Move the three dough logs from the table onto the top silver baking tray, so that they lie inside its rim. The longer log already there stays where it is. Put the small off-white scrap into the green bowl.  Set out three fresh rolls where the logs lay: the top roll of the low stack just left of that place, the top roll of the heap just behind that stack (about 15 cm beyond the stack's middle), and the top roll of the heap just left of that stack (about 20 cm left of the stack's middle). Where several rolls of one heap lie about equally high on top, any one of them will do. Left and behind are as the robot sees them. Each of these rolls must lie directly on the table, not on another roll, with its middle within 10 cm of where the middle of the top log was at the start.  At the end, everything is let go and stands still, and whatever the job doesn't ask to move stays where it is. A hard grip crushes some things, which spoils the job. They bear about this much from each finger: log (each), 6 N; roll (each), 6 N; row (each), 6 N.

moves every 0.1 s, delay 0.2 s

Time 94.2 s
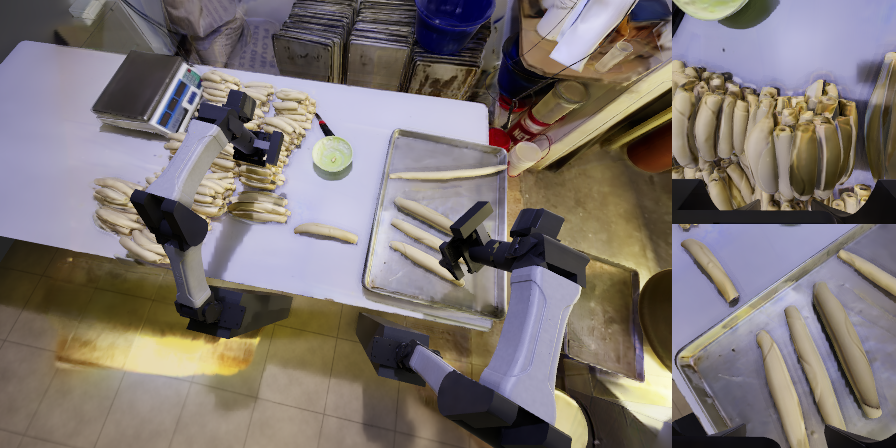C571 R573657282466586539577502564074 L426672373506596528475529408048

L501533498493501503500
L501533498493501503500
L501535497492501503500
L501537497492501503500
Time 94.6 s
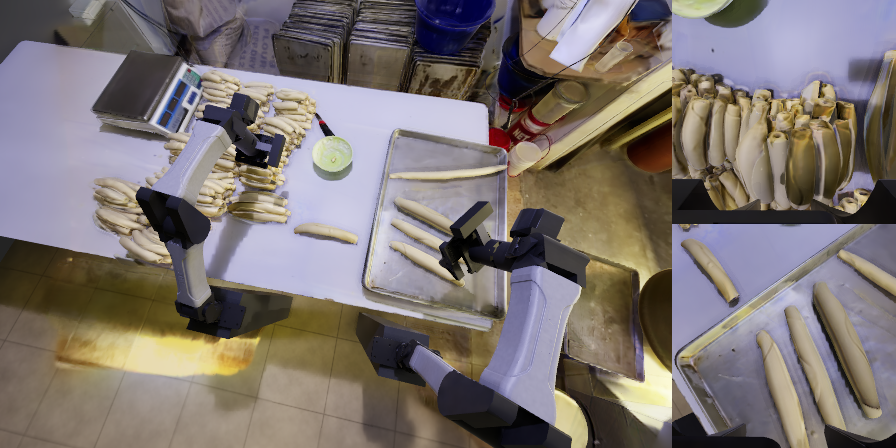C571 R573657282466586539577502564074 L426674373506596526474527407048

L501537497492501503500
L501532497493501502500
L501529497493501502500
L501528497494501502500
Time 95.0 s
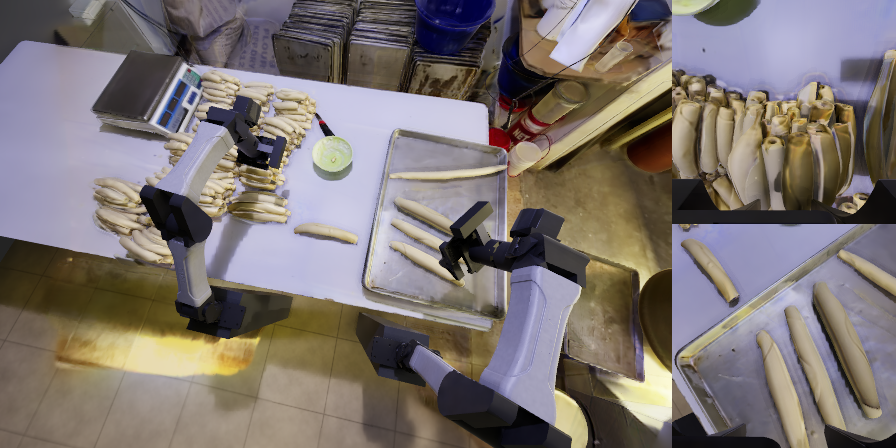C571 R573657282466586539577502564074 L426678373505597524474524407048

L501527497494501502500
L501526497494501502500
L501526497494501502500
L500523497495500502500
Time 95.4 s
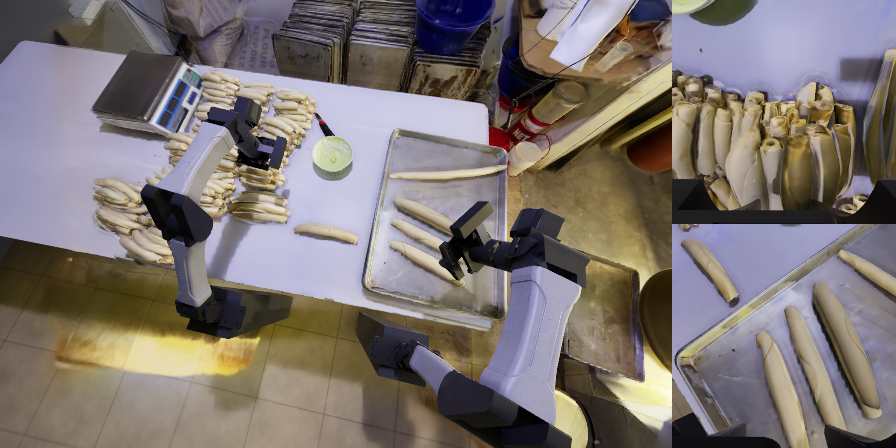C571 R573657282466586539577502564074 L426678373505597523474524406048

L500516498497500501500
L500508499
L500507499
L500507499
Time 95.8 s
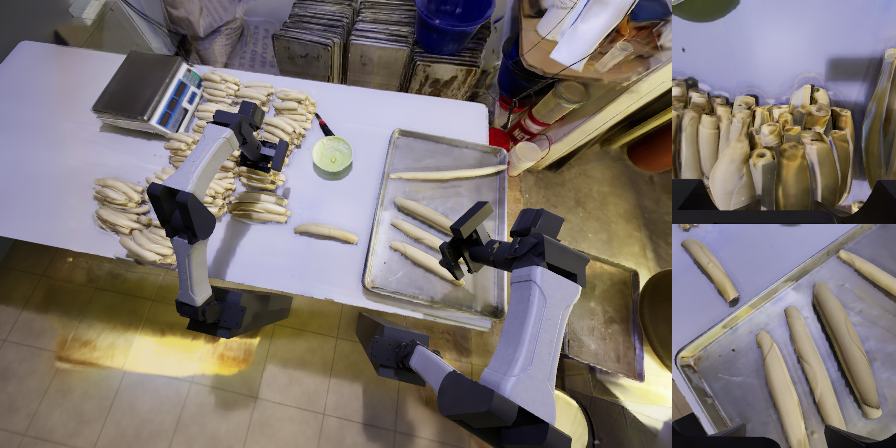C571 R573657282466586539577502564074 L426683372504598520473520406048

L500506499
L500508499
L500510499498500501500
L499510499
L500509499
L499509499498500500483
L500509499498500500483
L500509498498500500492
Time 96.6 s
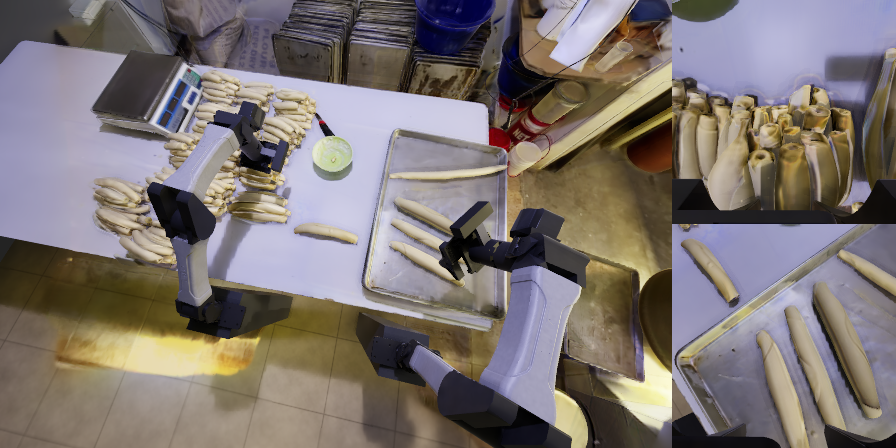C571 R573657282466586539577502564074 L426683372503598520473520406044

L502507500
L501506500
L501506500
L501506500
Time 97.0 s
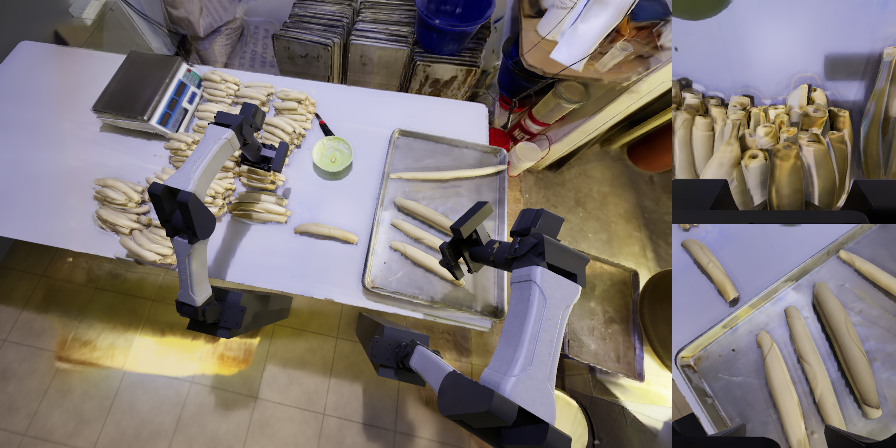C571 R573657282466586539577502564074 L426684372503598519473519406032

L501506500
L501506500
L501506500
L501506501
L500506501
L500506500
L501506500
L501505500499500500495
L501505500499500500495
L500493501501500499495
L500481501504500498509
L506470497506499497500
L512460493508499497500
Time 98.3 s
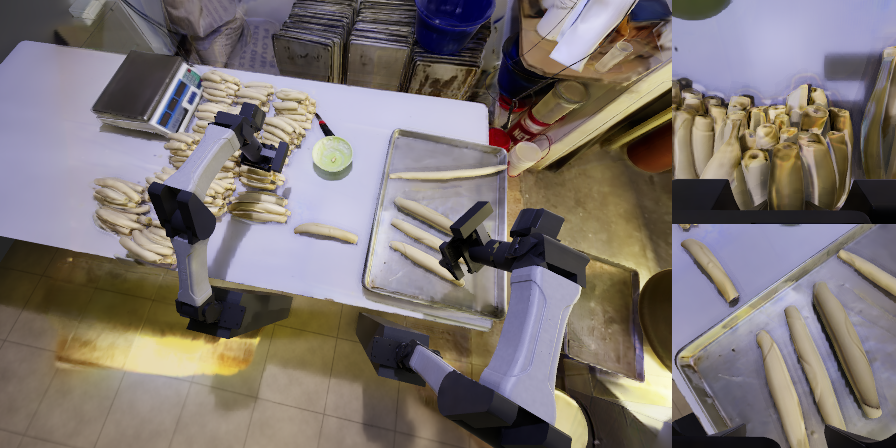C571 R573657282466586539577502564074 L426684372503598519473519406031

L521461486507498496500
L532462479507498496500
L540465474506497496500
L540469473506496495500
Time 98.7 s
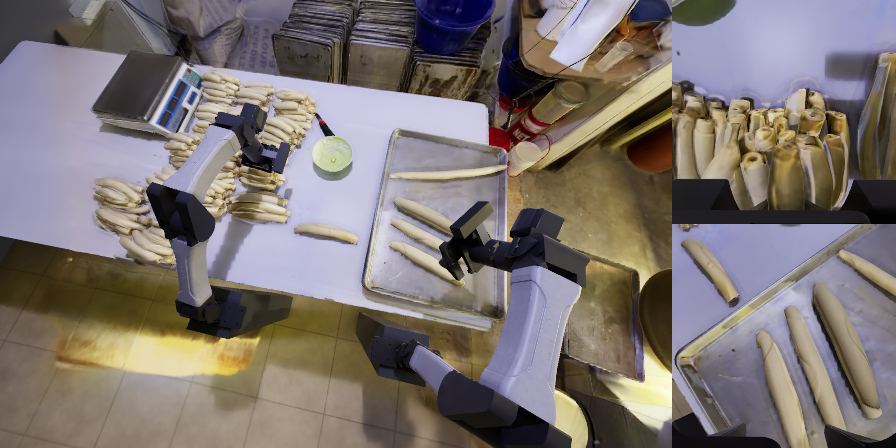C571 R573657282466586539577502564074 L428683370503598519473520406031

L539472473505495495500
L536474474505494495500
L536474473504493494500
L537474473504493494500
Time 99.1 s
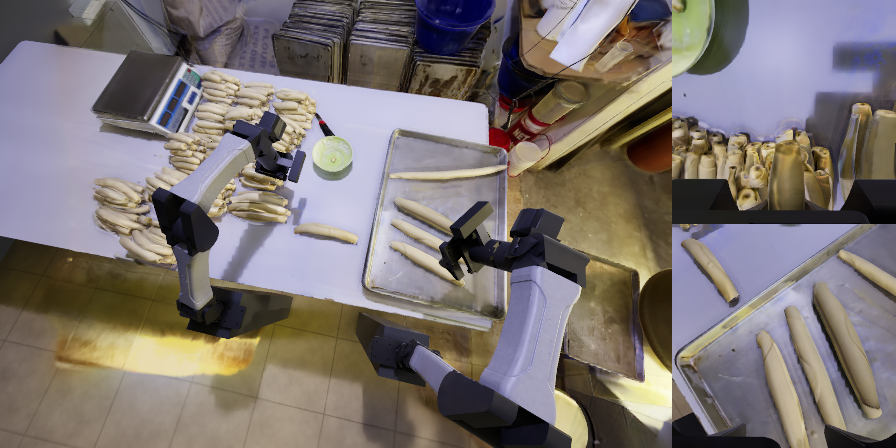C571 R573657282466586539577502564074 L441682362503598520472520406032

L536472474505493494500
L534470475506493494500
L533471475505493494500
L532470477506493494500
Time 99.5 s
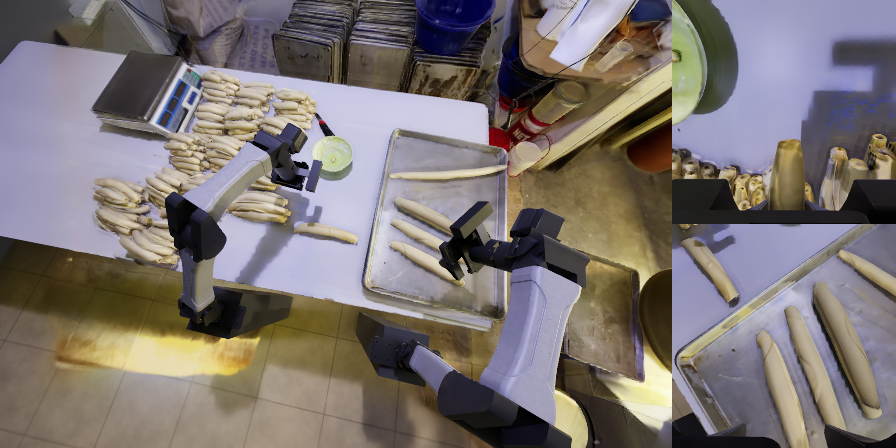C571 R573657282466586539577502564074 L454683353504598518474519405032

L532469478506493495500
L532470479506493495500
L532473480506492495500
L532478482506492495500
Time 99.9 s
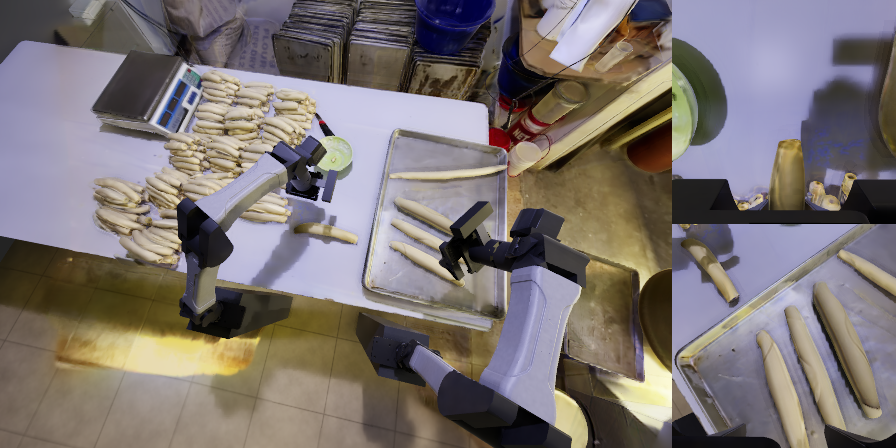C571 R573657282466586539577502564074 L466684344506598517476518405032

L530487482505493497500
L529495483504494498500
L528502484504494498500
L528505486505495498500
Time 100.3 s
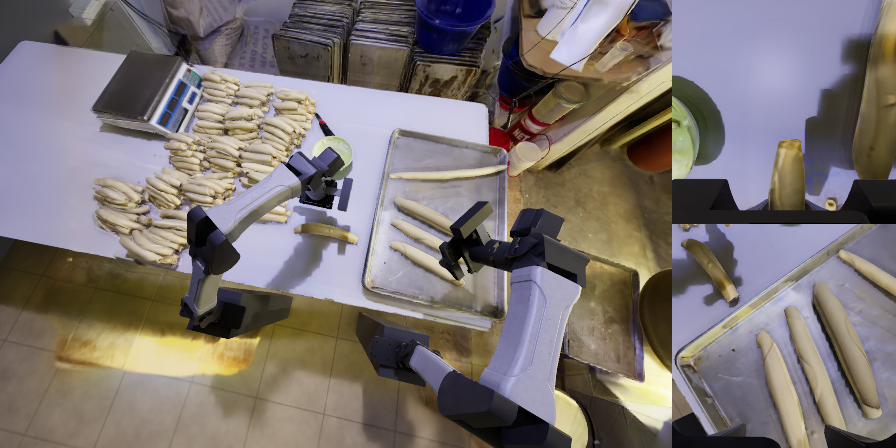C571 R573657282466586539577502564074 L477683337508598519479520404032

L520497495506495497500
L516500498506495497500
L512502500505495498500
L510504501505496498500
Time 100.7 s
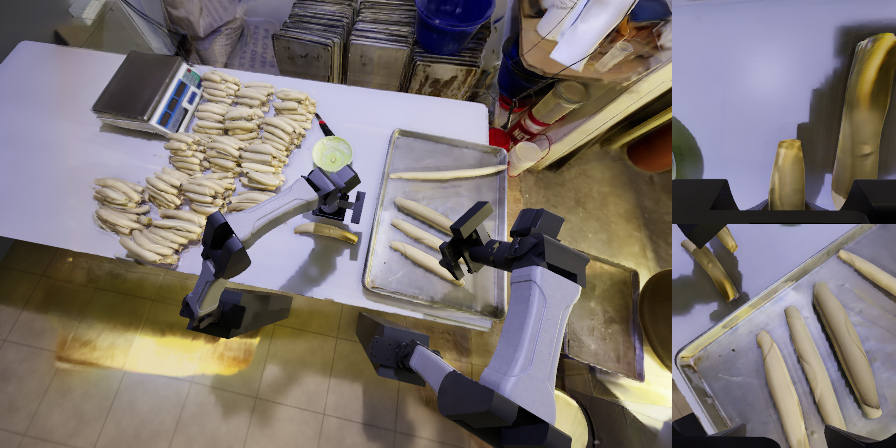C571 R573657282466586539577502564074 L485689330506598518479519404032

L507502502504496499500
L505501502503497499500
L504498503503497499500
L503497505503498499500
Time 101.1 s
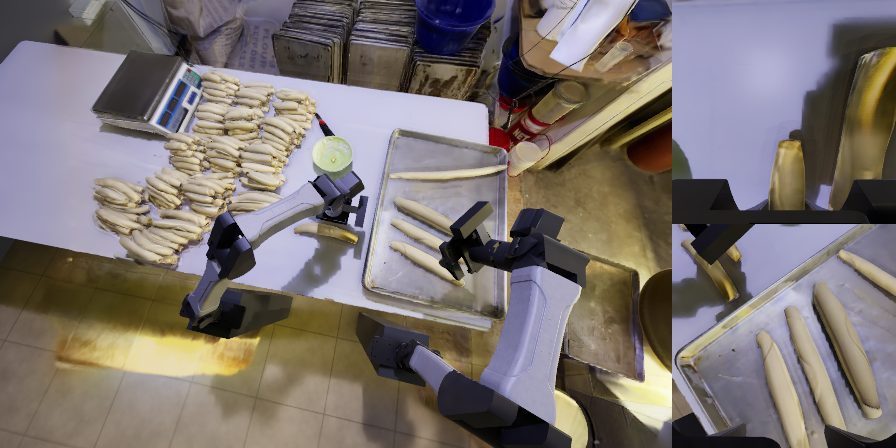C571 R573657282466586539577502564074 L486694328505598518481518404032

L503496505503498500500
L502496505503498500500
L503497504503498500500
L504496503502498499500
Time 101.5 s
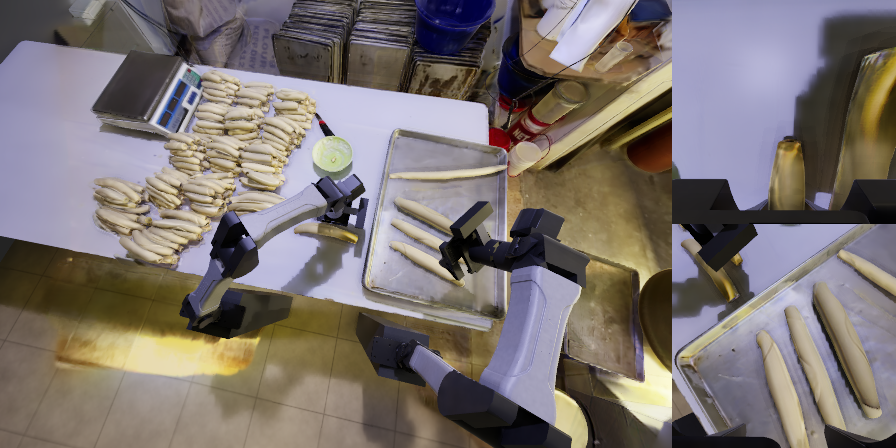C571 R573657282466586539577502564074 L486697328502598517481517403032

L505494503502498498500
L505494503502498498500
L505494503502498498500
L505494503502498498500
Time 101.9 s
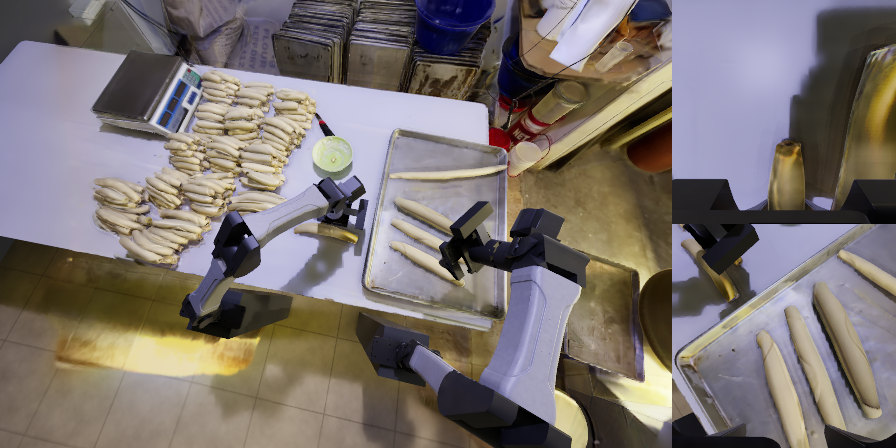C571 R573657282466586539577502564074 L486699328501599517481517403032

L505494503502498498500
L505494503502498498500
L505494503502498498500
L505494503502499497500
L504494503502499498500
L504494502502500498500
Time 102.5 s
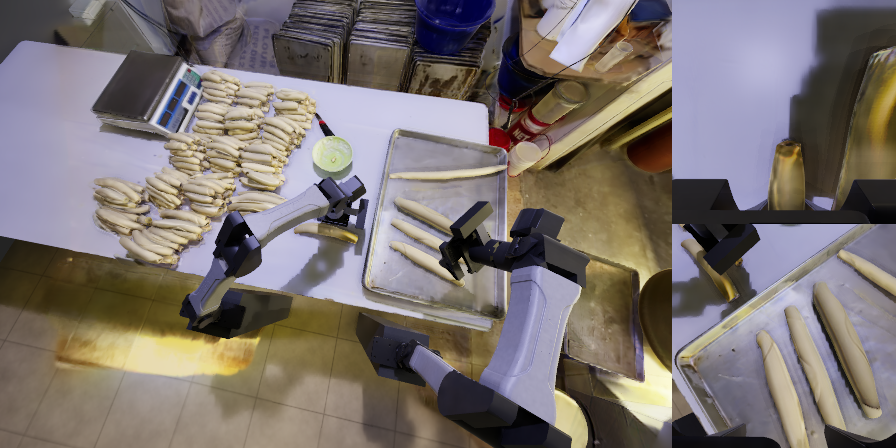C571 R573657282466586539577502564074 L486699328500599517482517403032

L504495502
L502495502
L500495501
L499495501
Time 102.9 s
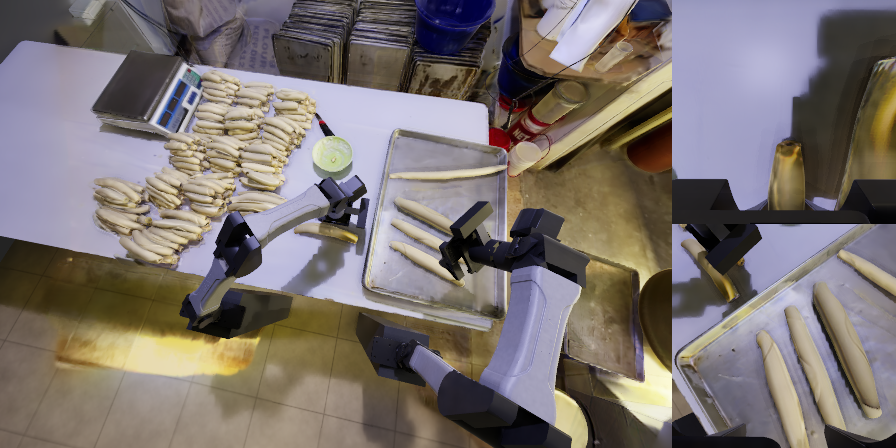C571 R573657282466586539577502564074 L487699329502598518483518403032

L498495501
L499495501
L498496501
L498496501
L498496500
L499496500
L499496500
L498497500
L498497500
L498497500
L499498499500500500515
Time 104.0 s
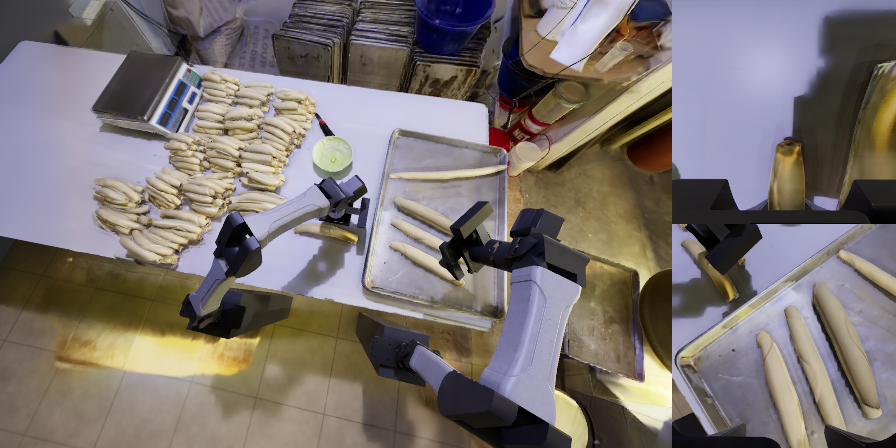C571 R573657282466586539577502564074 L488698329502598519483519403032

L499498499500500500515
L500498499500500499510
hold
hold
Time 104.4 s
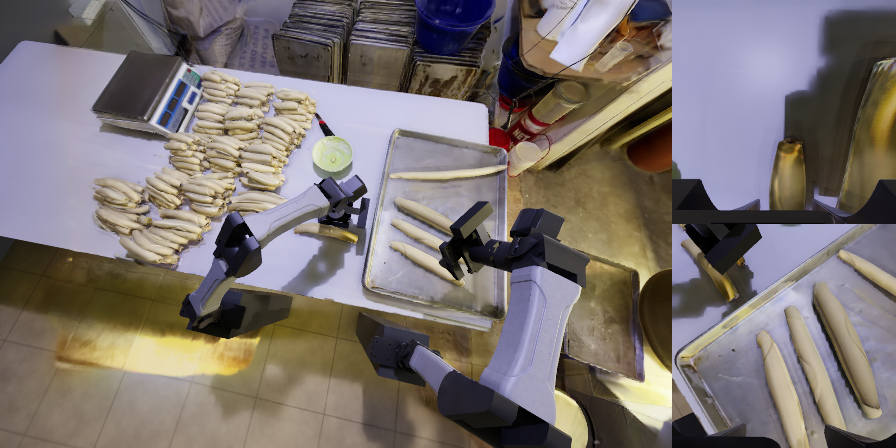C571 R573657282466586539577502564074 L487698329502598519482519403048

L499503499
L499505498
L499492497
L500479496
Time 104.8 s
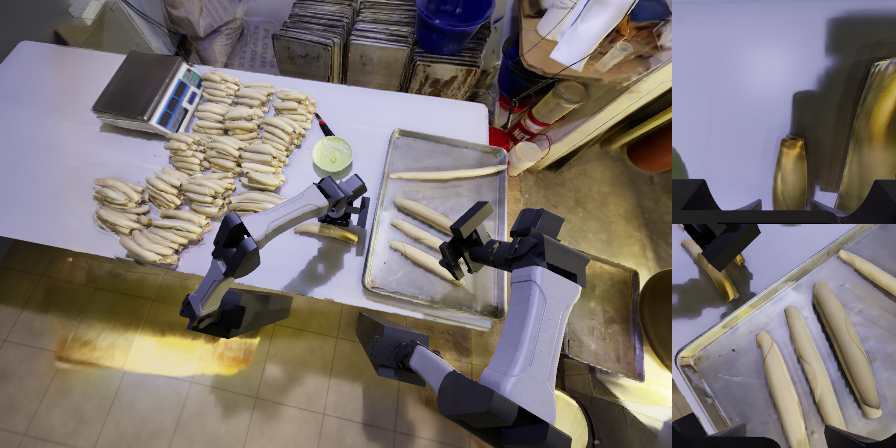C571 R573657282466586539577502564074 L487696329503598520482520404046

L496465496
L493454498
L481455499
L471460500500500500500
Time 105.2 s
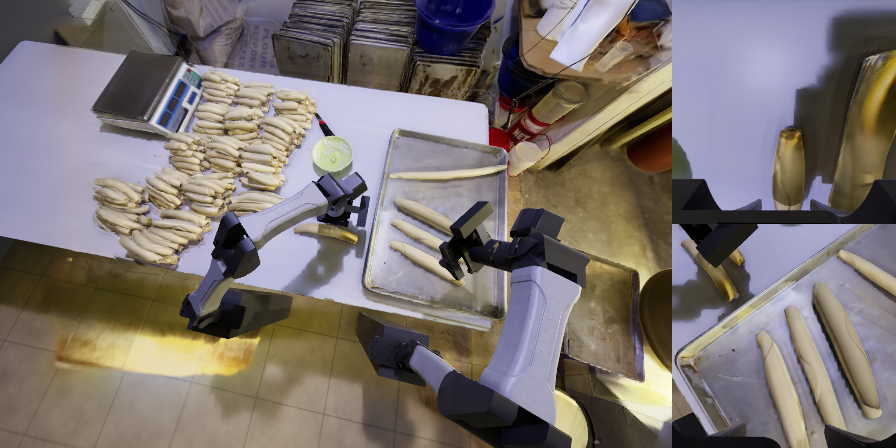C571 R573657282466586539577502564074 L487692328502598519482519403046

L460470503
L453481505499499503500
L453488506499499503500
L457489507
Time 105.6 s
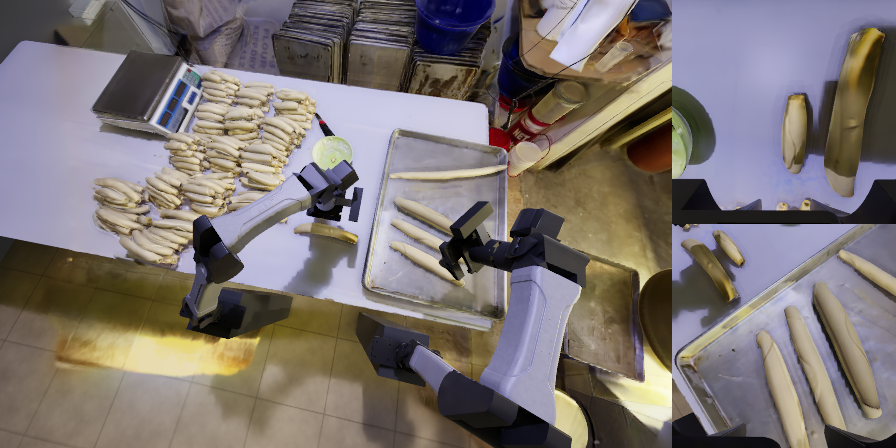C571 R573657282466586539577502564074 L479678329504598521483522404046

L460487508
L462485511
L463485511502501499500
L463486511
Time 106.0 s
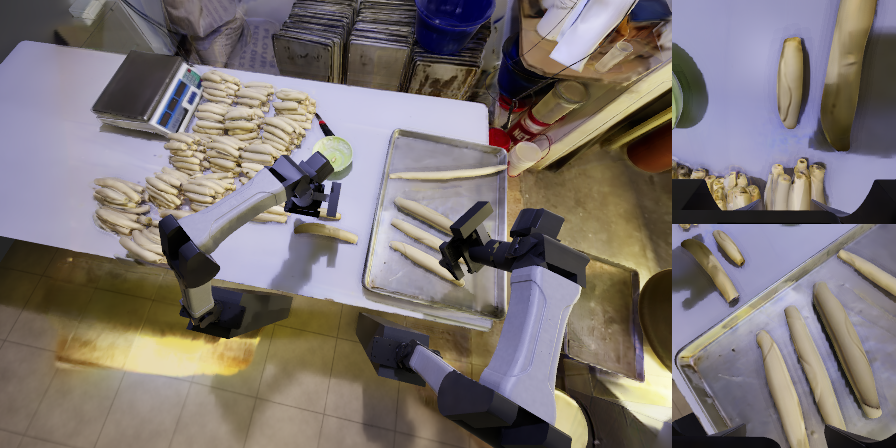C571 R573657282466586539577502564074 L463674329500598520484519403046

L463489511
L462491511502501499500
L461493511
L461494511
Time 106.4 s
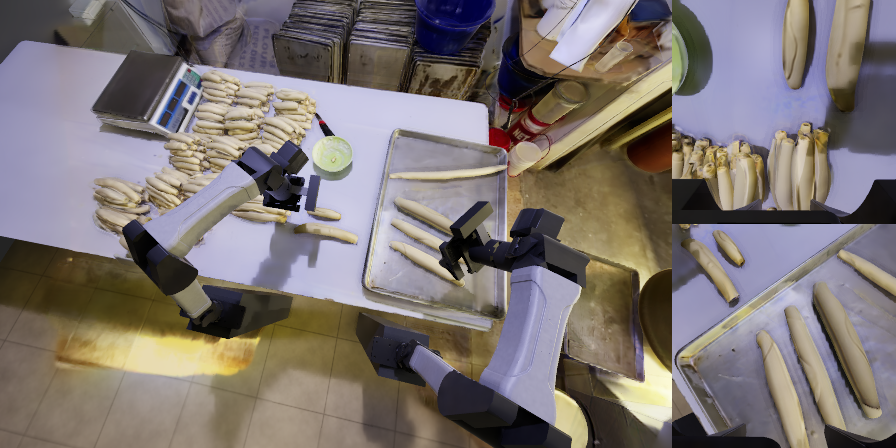C571 R573657282466586539577502564074 L449668332499598521484521403046

L462495512
L462496512502502499500
L462499511502502499500
L462500511502502499500
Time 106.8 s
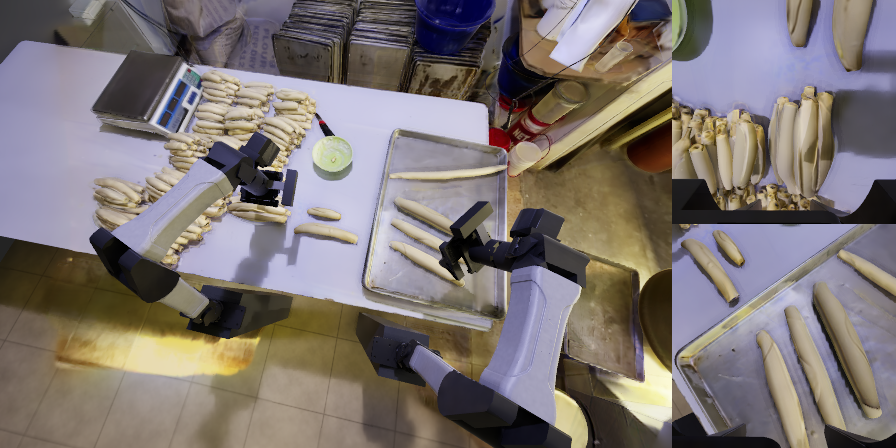C571 R573657282466586539577502564074 L435665334499598522486522403046

L461501512502502499500
L461502513502503499500
L461504513502503499500
L461505513502503499500
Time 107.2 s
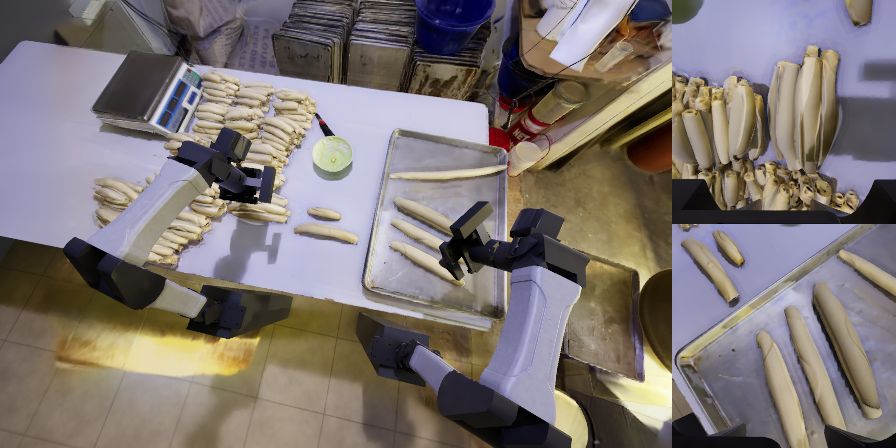C571 R573657282466586539577502564074 L420665336498597523487523404046

L461505514502503498500
L462505514502503498500
L462504514503503499500
L463504513503503499500
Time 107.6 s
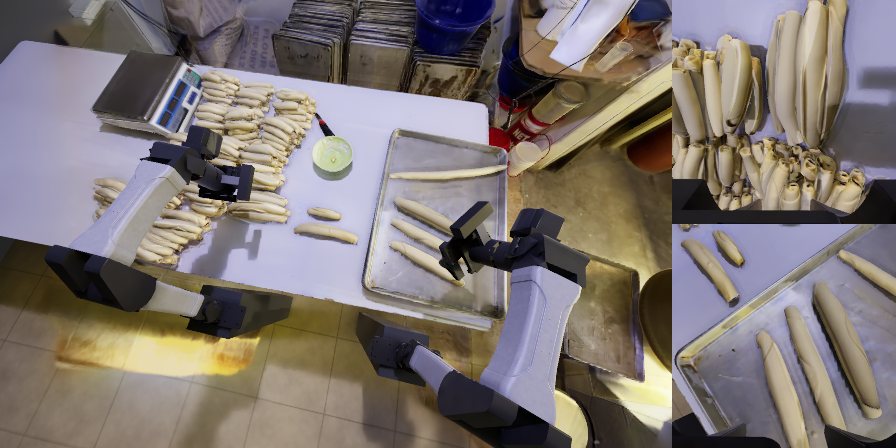C571 R573657282466586539577502564074 L405666338498597524488523404046

L476503511502504499500
L478503511502504499500
L481503511502504499500
L480504510502503498500
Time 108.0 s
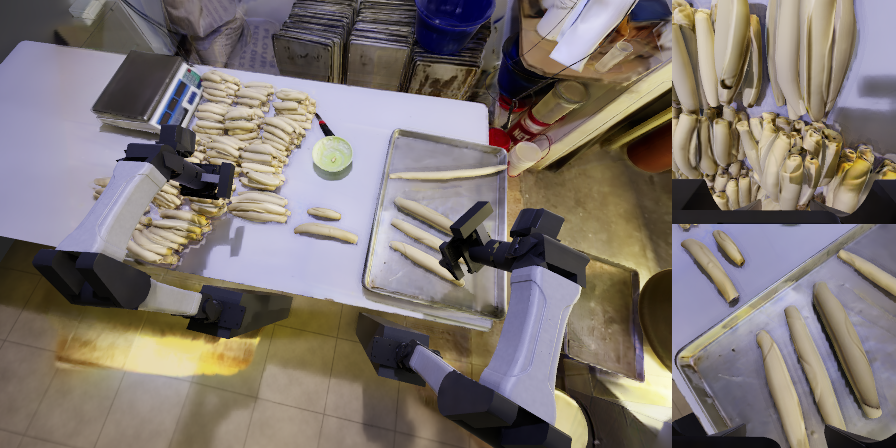C571 R573657282466586539577502564074 L393666340497597525488524404046

L482504509
L486505508
L490505508
L491506508
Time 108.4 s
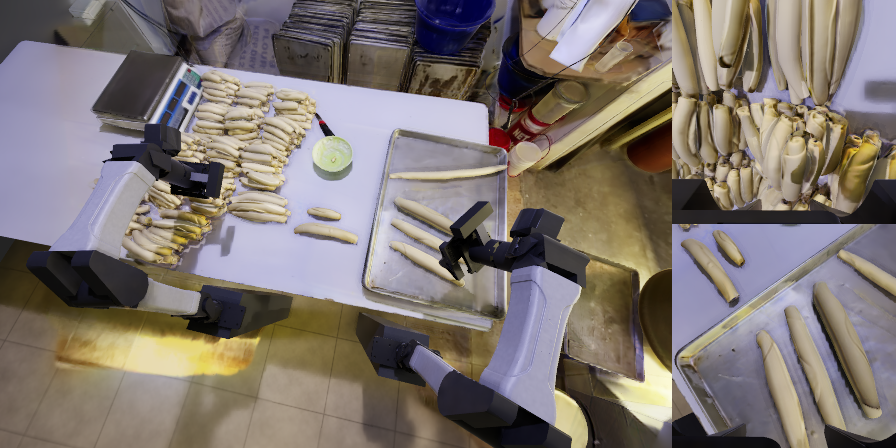C571 R573657282466586539577502564074 L386666341498596526486526404046

L490506508
L491506509
L491506509
L491507509500500499500
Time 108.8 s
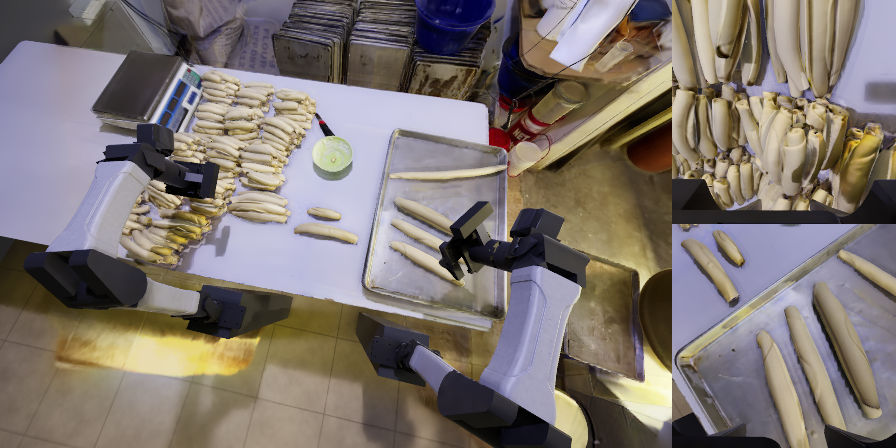C571 R573657282466586539577502564074 L383666341499596527485526405046

L493507510
L495507510
L497507510
L498507509
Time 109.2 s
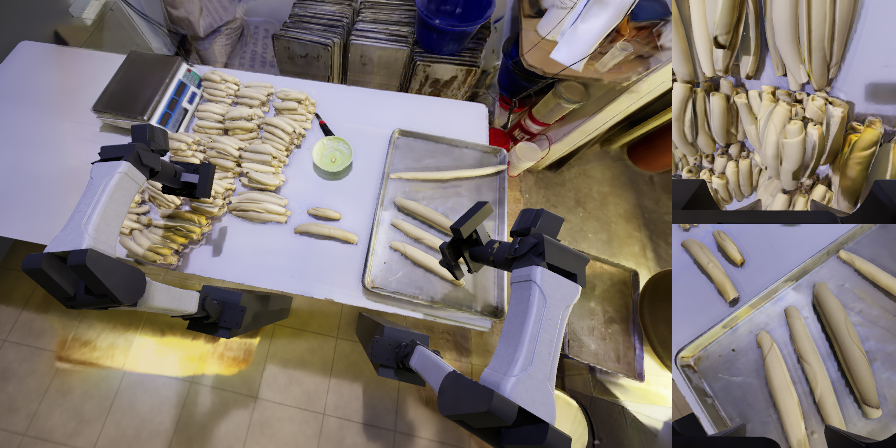C571 R573657282466586539577502564074 L381666341499596527485526405046

L498507509
L498507509
L498507509
L499505508
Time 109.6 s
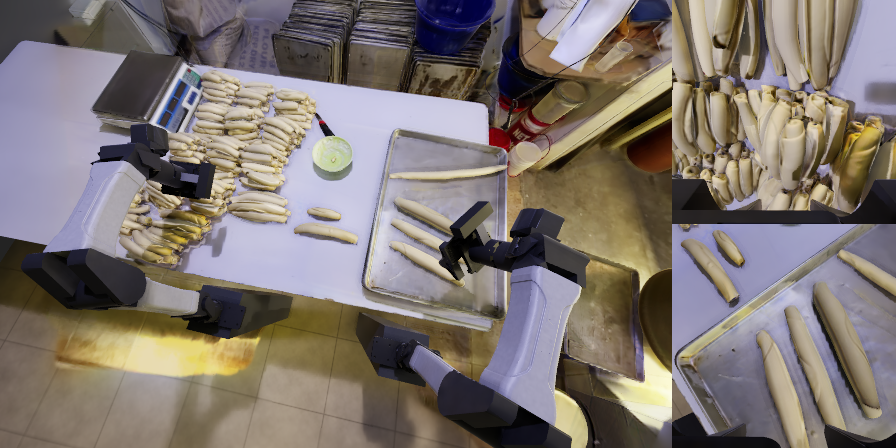C571 R573657282466586539577502564074 L381666341499596527485526405046

L499501507
L500498504
L500498502
hold
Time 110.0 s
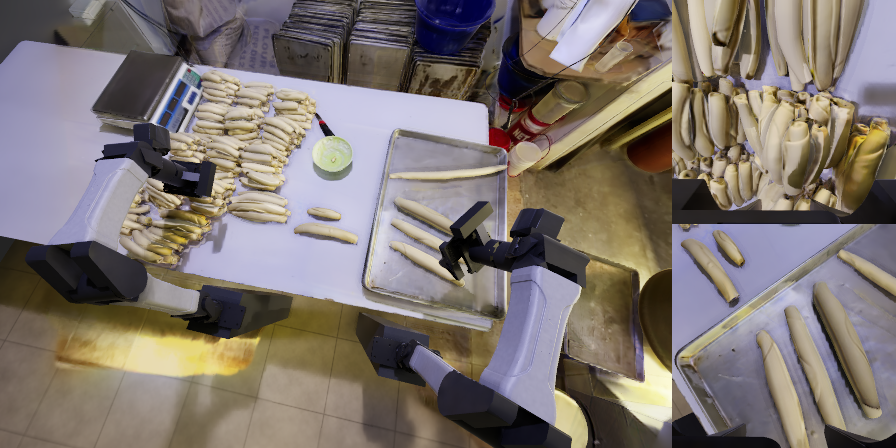C571 R573657282466586539577502564074 L381668343500597526485526404046

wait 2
L499509500497501501500
L498517500495502501500
L497524501493503501500
L496527500492504501500
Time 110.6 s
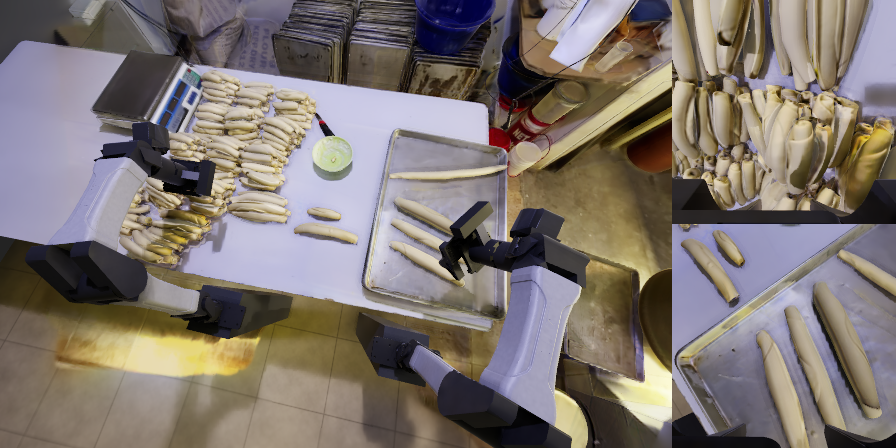C571 R573657282466586539577502564074 L380668344500596526485526405046

L496526499492503501500
L498523498493502500500
L499519497494501500500
L499513497496501500500
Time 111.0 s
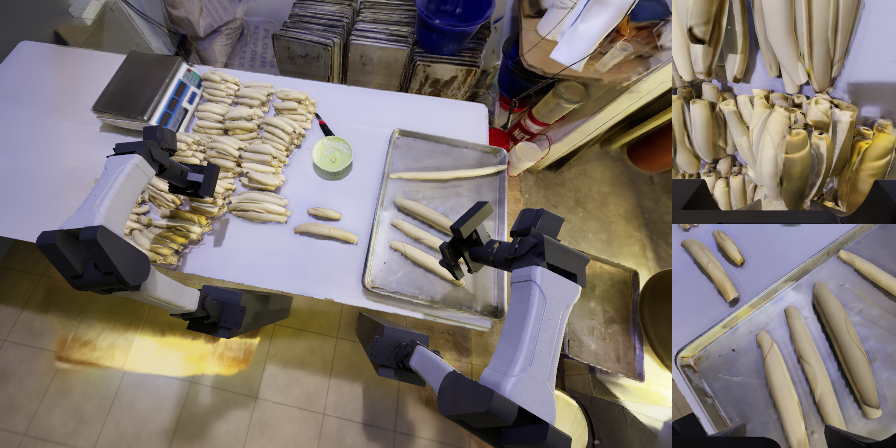C571 R573657282466586539577502564074 L380676344500598519482519403046

L499511497496500500500
L499511497496500500500
L500513497496500500500
L500513497496500500500
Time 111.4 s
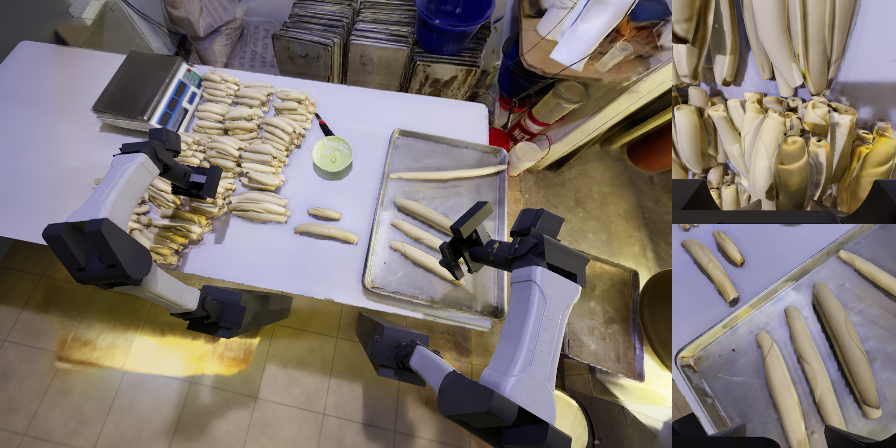C571 R573657282466586539577502564074 L380679344501599515482515403046

L500512497496500500500
L500511497496500500500
L500509497497500500500
L500508497
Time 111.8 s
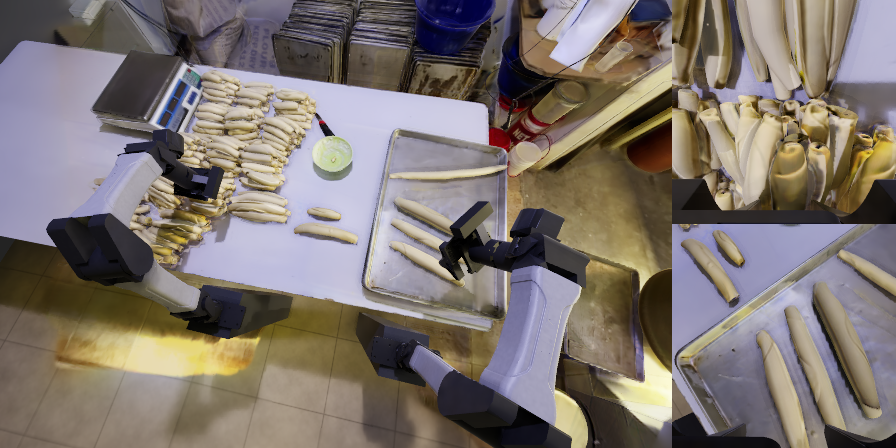C571 R573657282466586539577502564074 L380682344501599513482513403046

L500508497
L500508496
L500508496
L500508497
L500507497
L500507497
L500506497
L500506497
L500506497498500500483
L500506497498500500483
L501505499499500500492
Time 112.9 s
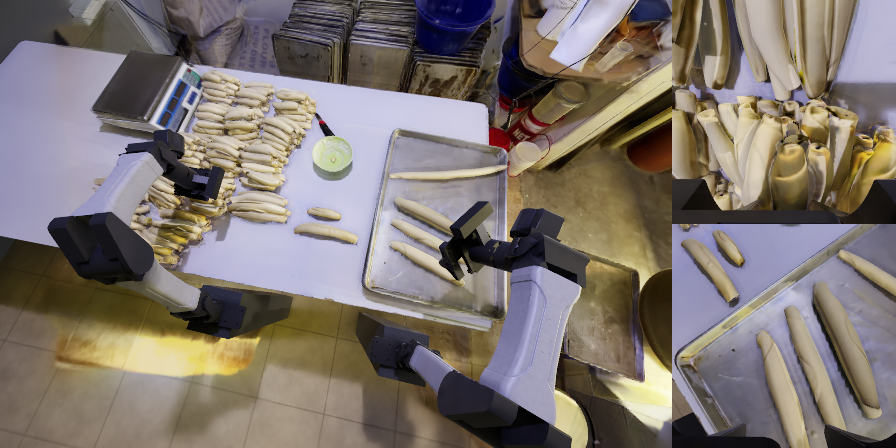C571 R573657282466586539577502564074 L379683344501599512482512402042

L501505498
L501505498
L501505498
L501505498
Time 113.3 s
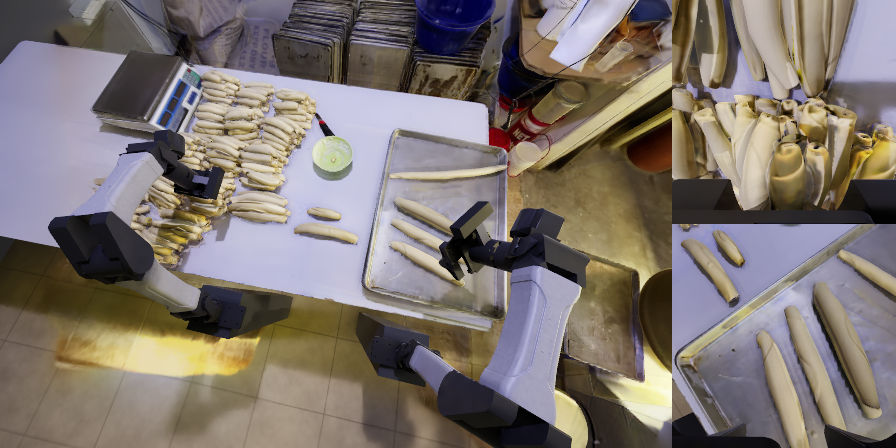C571 R573657282466586539577502564074 L379683344500599511482511402030

L501504498
L501505498
L501505498
L501504498
L501504498
L501504498
L502504498
L501504498499500499495
L501504498499500499495
L501491498502500500495
L501479499505500500509
L507469497508500500500
L514460494511500500500
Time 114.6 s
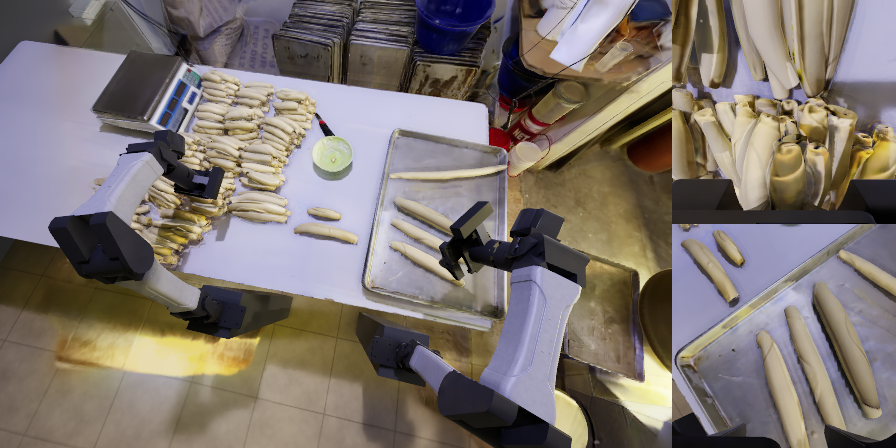C571 R573657282466586539577502564074 L379683344500599511482511402029

L527461489510500500500
L537466485509500499500
L542476483506499499500
L541484480504497499500
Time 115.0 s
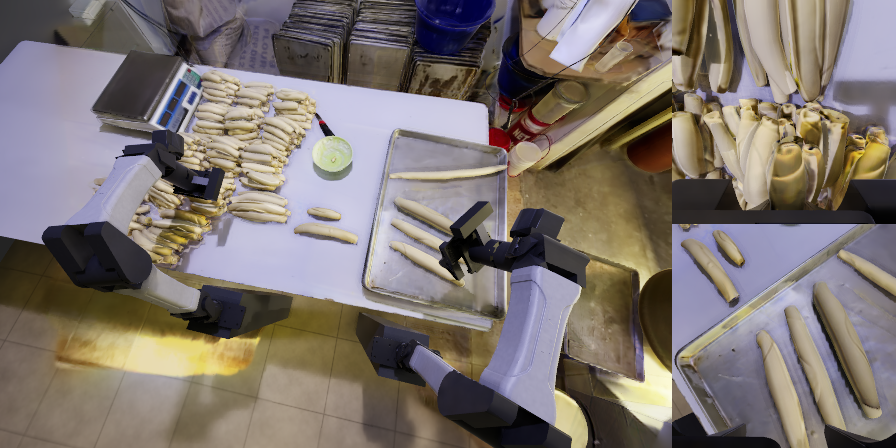C571 R573657282466586539577502564074 L383678342501599516480515403029

L538485481504496499500
L537483481505496499500
L536480482506495499500
L536480482506495499500
